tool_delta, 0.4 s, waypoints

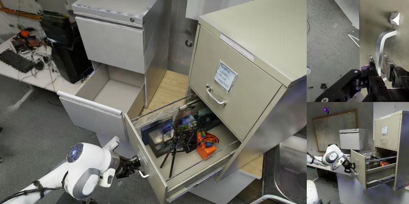R -71 889 340, 55 82 14, 72 -56 41, 11. Camera 1113, 0 77 64, 100 0 0

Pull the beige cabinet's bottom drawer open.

R498494496504497500514
